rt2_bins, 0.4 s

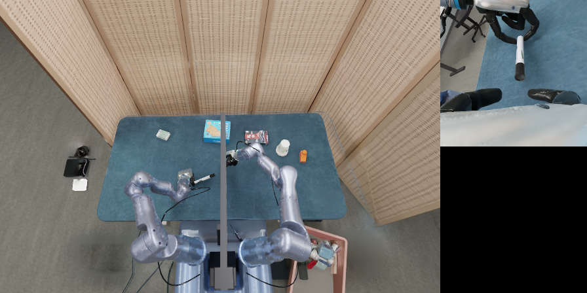R 441 6 103, -53 67 -52, 76 10 -65, 30, tips -2 98 113, -15 127 138, -23 79 97, -35 84 75, -51 82 66. L 377 164 27, -19 -48 -85, 90 25 -34, 14, tips -3 95 113, 14 115 138, 21 81 92, 35 87 77, 51 83 66. Camera -84 -2 1319, 48 2 -88, 2 -100 -1

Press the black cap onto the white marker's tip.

0 132 121 134 128 128 128 167 128 128 128 128 128 128 128 128 128 128 128 128 128 128 128 128 129 120 182 92 134 255 128 128 128 128 128 128 128 128 128 128 128 128 128 128 128
